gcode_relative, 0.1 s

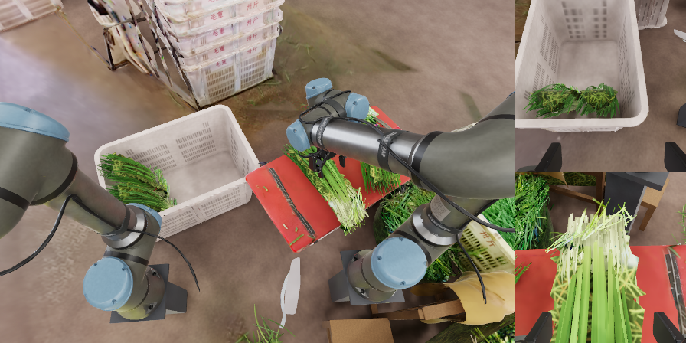R 334 -286 517, -48 -22 -85, -43 90 1, 88. L 302 675 666, 20 -53 -82, -93 -36 0, 88. Camera -119 -15 1387, 48 -1 -88, -7 -100 -2

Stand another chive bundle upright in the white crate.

T1 G91 G1 X-5.5 Y-3.7 Z-9.1
